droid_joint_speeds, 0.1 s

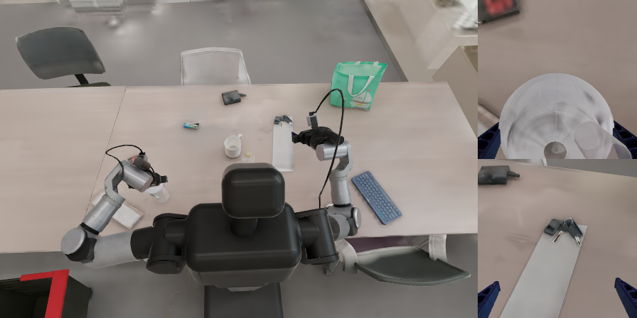R joints -22 -39 -11 -105 -46 68 -96, 537 -327 228, 80 20 -57, 24 -97 0, 103. L joints 6 75 11 -129 64 82 48, 314 383 175, 33 4 -94, 14 -99 0, 94. Camera -167 24 1309, 46 -3 -89, -5 -100 1

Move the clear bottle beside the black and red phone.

[0.00, 0.00, 0.00, 0.00, 0.00, 0.00, 0.00, 0.00, -0.01, 0.14, 0.34, -0.07, 0.33, 0.21, -0.04, 0.48]
